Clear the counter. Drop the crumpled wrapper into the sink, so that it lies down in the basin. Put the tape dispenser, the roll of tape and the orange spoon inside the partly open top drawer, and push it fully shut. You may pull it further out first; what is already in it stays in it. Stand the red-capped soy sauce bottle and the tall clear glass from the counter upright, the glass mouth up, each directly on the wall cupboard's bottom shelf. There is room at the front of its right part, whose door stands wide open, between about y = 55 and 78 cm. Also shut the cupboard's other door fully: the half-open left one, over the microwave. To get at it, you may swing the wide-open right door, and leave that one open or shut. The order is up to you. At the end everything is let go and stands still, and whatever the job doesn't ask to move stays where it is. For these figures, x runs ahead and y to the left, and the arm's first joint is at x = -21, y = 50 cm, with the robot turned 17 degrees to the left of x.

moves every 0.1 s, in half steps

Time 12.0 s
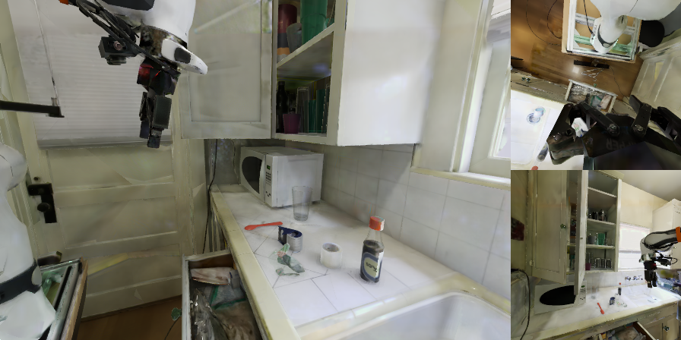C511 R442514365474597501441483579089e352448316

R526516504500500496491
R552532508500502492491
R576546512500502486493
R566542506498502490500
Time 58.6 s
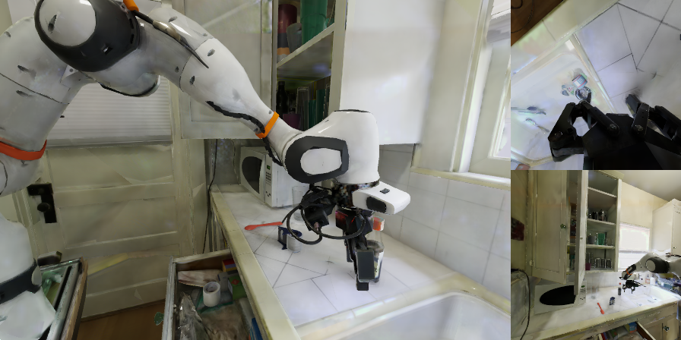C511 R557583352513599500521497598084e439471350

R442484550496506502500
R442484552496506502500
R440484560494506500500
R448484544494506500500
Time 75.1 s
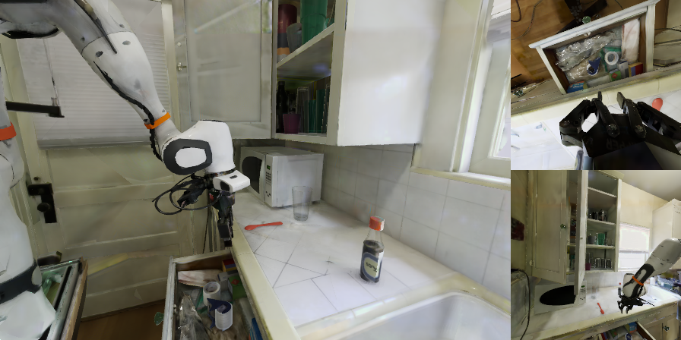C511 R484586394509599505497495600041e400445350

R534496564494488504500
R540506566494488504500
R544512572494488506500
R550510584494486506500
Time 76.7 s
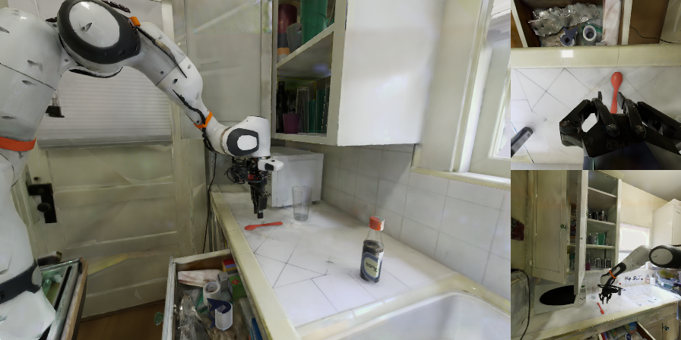C511 R505583432501600502473499596041e419460369

R526512548496494504500
R522512542496496502500
R518512538
R514512534496498502500
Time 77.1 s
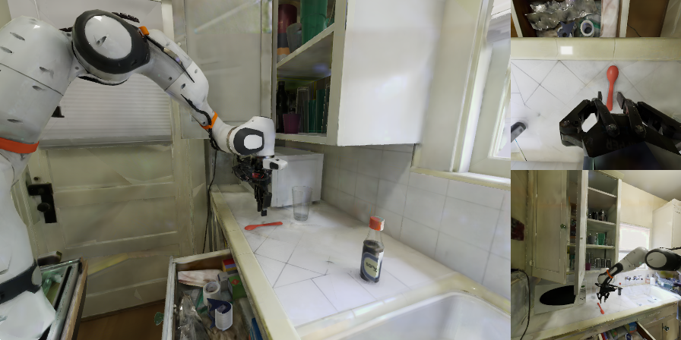C511 R509583437500600501471499596041e422464372

R512512530496496502500
R510512528
R510512528
R508512522
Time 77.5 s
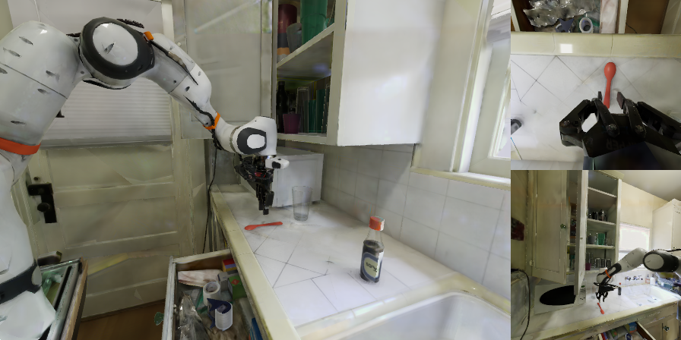C511 R510583440500600501469499595041e423466374

R504512518
R502512514
R500512510
R498512510
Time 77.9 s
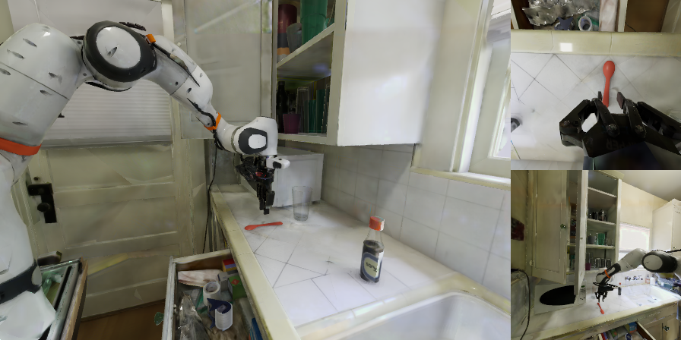C511 R511583441499600501469499595041e424467374

R500512508
R500508504
R504504500
R504500496
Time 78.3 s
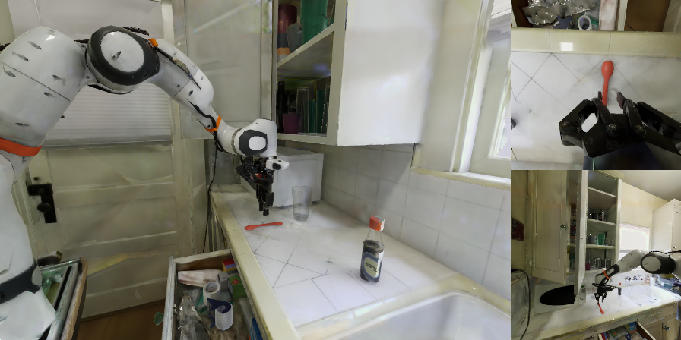C511 R510585442499600500468500595041e424468376

R502498496
hold
hold
hold
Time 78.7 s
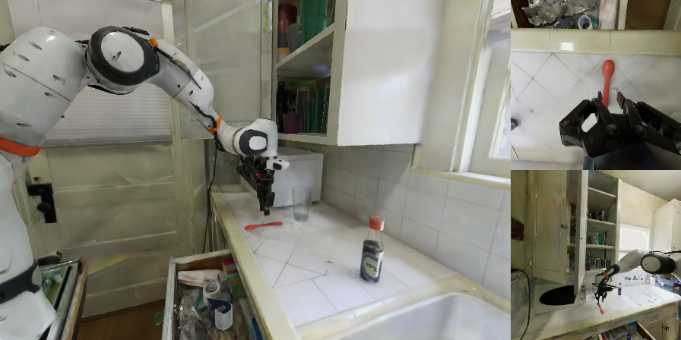C511 R511585442499600500469500595041e424468376

hold
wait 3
R498528498
R498556500
R498572500
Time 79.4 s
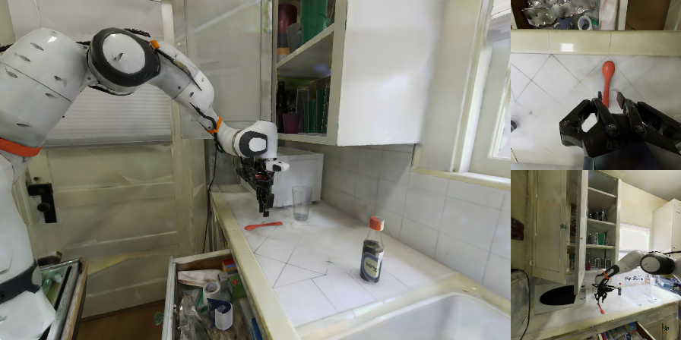C511 R510586442499600499469500595041e425469376

R502580502
R506570506
R506556508
R508538510506498496500
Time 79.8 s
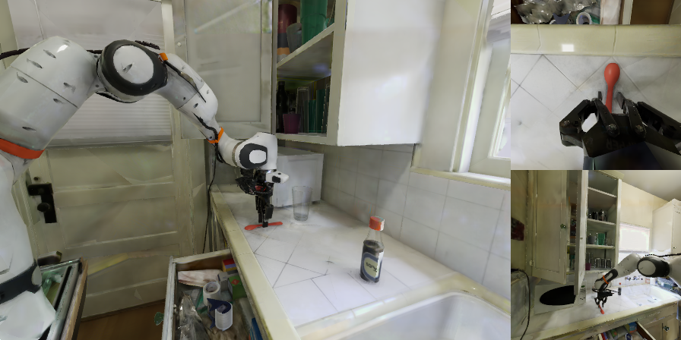C511 R509597441498600498469501595041e427473379

R508528510506498496500
R508518510506498496460
R506512510506498496460
R506510510504498496461
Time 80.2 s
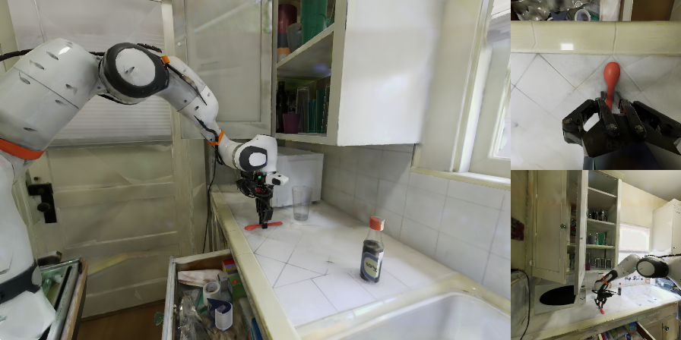C511 R510599441498600498469501595024e428474379

R506510506504498498470
R506512504504498498480
R506512504504498498480
R506512504504498498480
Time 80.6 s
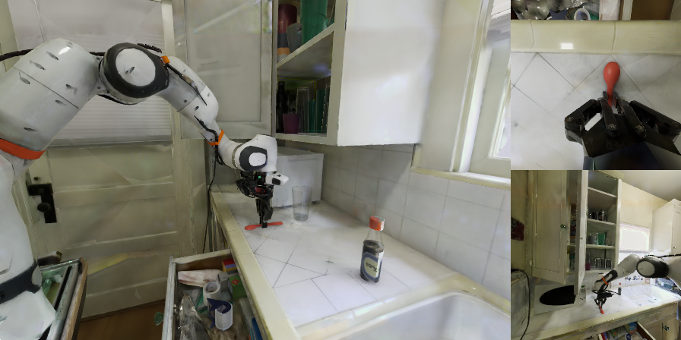C511 R510598442499600499469501595019e428474379

R504512504
R502512502
R500512500
R500512498
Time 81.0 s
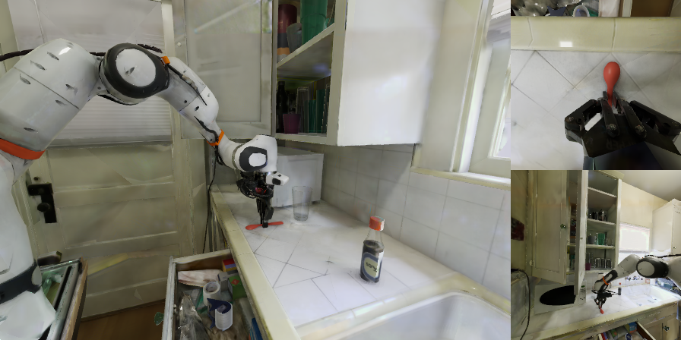C511 R511598442499600500469500595019e428474379

R496486496
R494460494
R492434492
R490410492
R488416490
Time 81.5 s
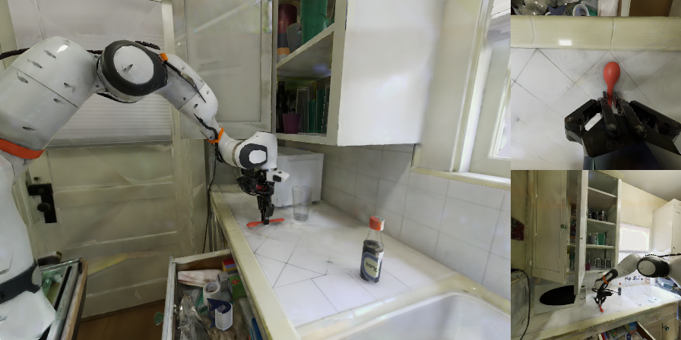C511 R512594443501600501469499595019e427473379

R482432486
R480454482
R478470482496498504490
R478476482496498504490
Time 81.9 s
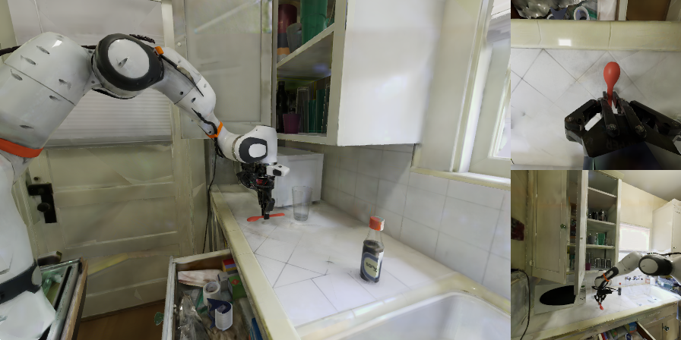C511 R512590443501600502469499595019e426471377

R480476482496498504490
R482474484
R488478488
R494486492
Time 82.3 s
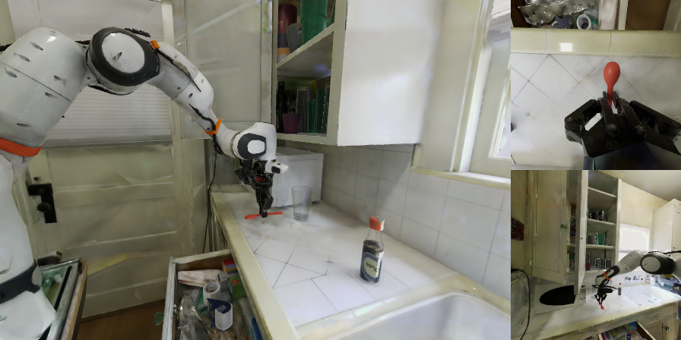C511 R509587442499600500468499595019e424469376

R498496496
R502504498
R504508500
R506506502
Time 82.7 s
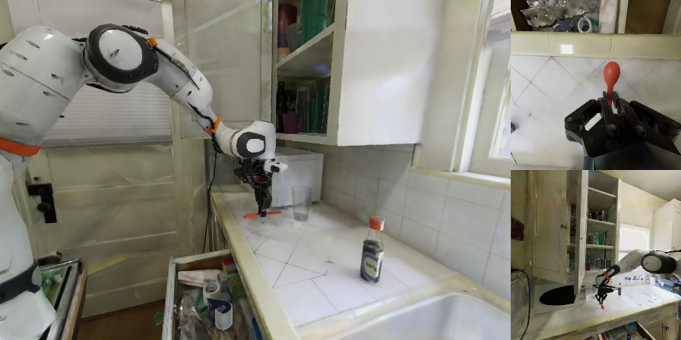C511 R509587441499600500468499595019e424468376

R506504502
R508504504
R508504504
R506504504
R506504504
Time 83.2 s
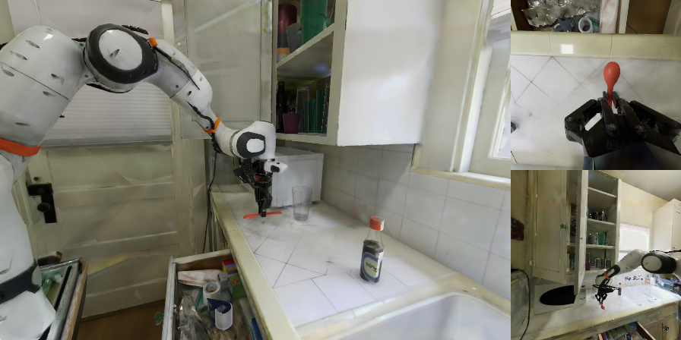C511 R509587441499600500468500595019e424468376

R506504504
R478504494500502500490
R450502484500502502490
R422500474
R428494478500502502490
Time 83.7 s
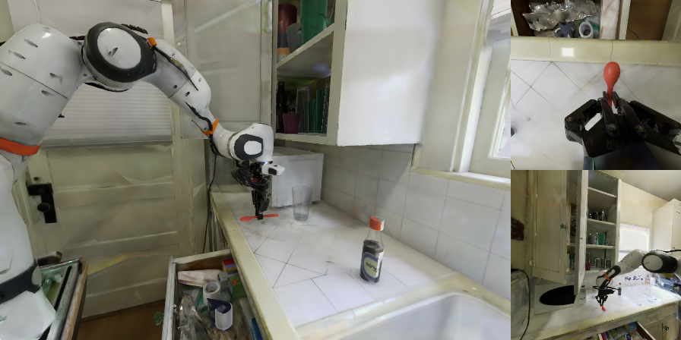C511 R504589439497600499467500595019e423466375

R416486474
R408482468502502502490
R398482462
R416484468
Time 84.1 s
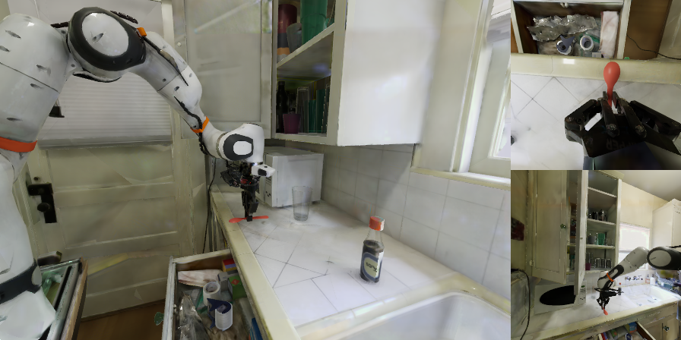C511 R494589436495600498466500594019e418461372

R412482468502506500490
R406484466502506500490
R396484462502506502490
R416484470
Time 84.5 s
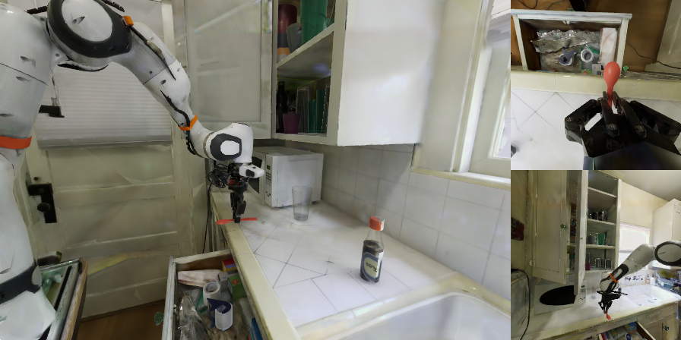C511 R484589432494600497465501594019e413457369

R414482468502506500490
R412482468502506500490
R400484464502506500490
R420484472504506500490
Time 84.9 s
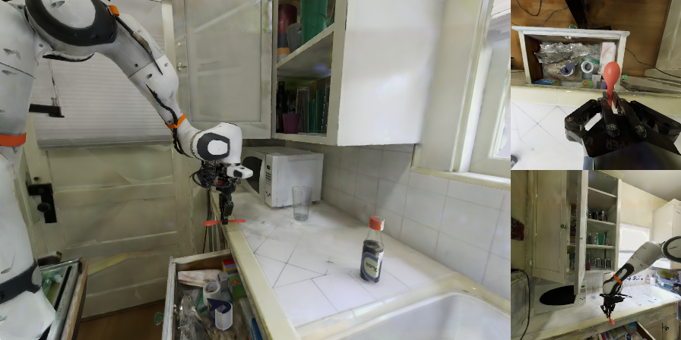C511 R472589427492600496465501594019e407452365

R416488470504506500490
R412492468504506500490
R402496464504508502490
R420494474504508500490
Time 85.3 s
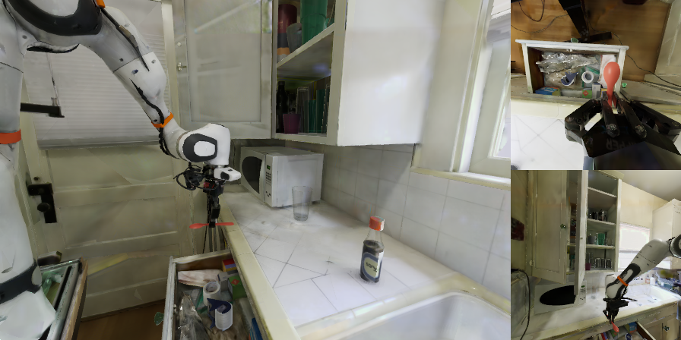C511 R461590423490599494464502593019e402449362

R428512478504508500490
R432530480506508500490
R432548480506508502490
R448566484504508500490
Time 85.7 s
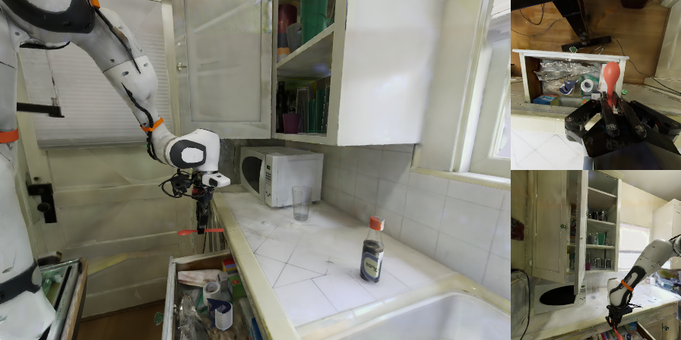C511 R452595420490599495464501593019e401448361

R468580492504508500490
R486592500504508500490
R494572506504508500490
R498576508504508500490
